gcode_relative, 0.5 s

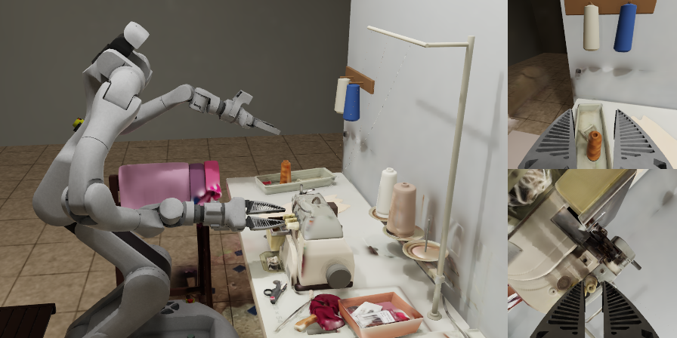R 450 -199 183, 99 4 -10, 4 71 70, 32. L 514 462 271, 88 19 -43, 21 -98 1, 73. Camera 211 -1733 904, 9 93 -34, 99 -10 0

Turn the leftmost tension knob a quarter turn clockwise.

T1 G91 G1 X7.8 Y0.0 Z-1.2 A0.0 B0.0 C0.0 S32.3
T2 G91 G1 X0.0 Y0.0 Z0.0 A0.0 B0.0 C0.0 S74.8
